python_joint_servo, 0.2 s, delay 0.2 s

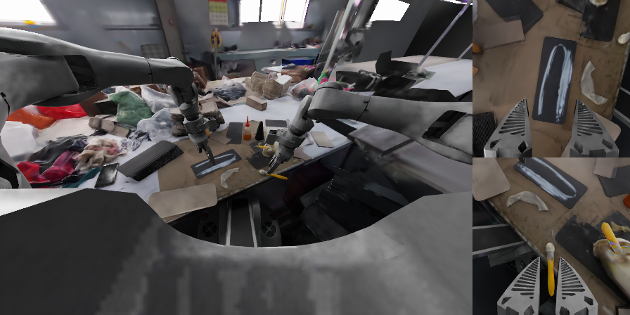R joints -16 -59 -77 -119 34 -71 46, 215 -154 48, 7 23 -97, 95 -31 -1, 44. L joints -11 41 103 -88 -84 75 -11, 277 182 66, 4 -8 -100, -75 -66 2, 119. Base. Head 0 44. Camera -238 23 561, 72 0 -69, 0 -100 0
right.servo_j([-0.280, -1.029, -1.338, -2.072, 0.590, -1.245, 0.801])
right.gripper.move(0.044)
left.servo_j([-0.185, 0.716, 1.806, -1.528, -1.461, 1.305, -0.197])
left.gripper.move(0.119)
base.move(0.000, 0.000, 0.000)
head.move(0.000, 0.767)

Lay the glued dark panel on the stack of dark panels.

right.servo_j([-0.274, -1.028, -1.340, -2.069, 0.590, -1.243, 0.800])
left.servo_j([-0.191, 0.489, 1.953, -1.329, -1.252, 1.163, -0.479])
